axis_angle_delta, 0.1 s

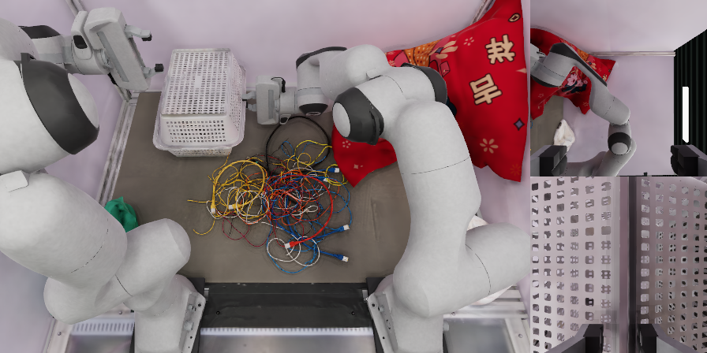R 603 118 116, -2 100 1, 0 1 -100, 24. L 451 294 447, 0 -100 1, 0 1 100, 76. Camera -159 29 961, 49 2 -87, 0 -100 -3

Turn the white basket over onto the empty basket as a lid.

right position: 0.0 -0.1 -0.2; rotation: -0.82 0.21 -0.53 0.3; gripper: 2.3
left position: 0.0 0.0 0.0; rotation: -0.76 0.01 -0.65 0.1; gripper: 7.8
